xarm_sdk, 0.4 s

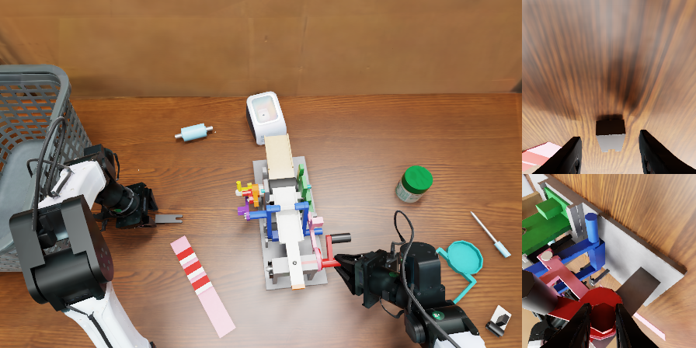R 222 -129 96, 52 63 -58, -71 -6 -71, 19. L 364 309 30, 2 -34 -94, 100 5 0, 41. Camera 20 36 866, 48 0 -88, -2 -100 -1
right.set_servo_cartesian([222.0, -128.6, 96.1, -129.3, 24.2, -58.5])
right.set_gripper_position(163)
left.set_servo_cartesian([363.6, 309.3, 30.0, 179.7, 20.1, 92.7])
left.set_gripper_position(357)

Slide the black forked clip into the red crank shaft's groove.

right.set_servo_cartesian([221.8, -128.6, 95.9, -129.3, 24.3, -58.6])
right.set_gripper_position(61)
left.set_servo_cartesian([364.8, 299.1, 16.7, 179.8, 20.0, 91.7])
left.set_gripper_position(365)
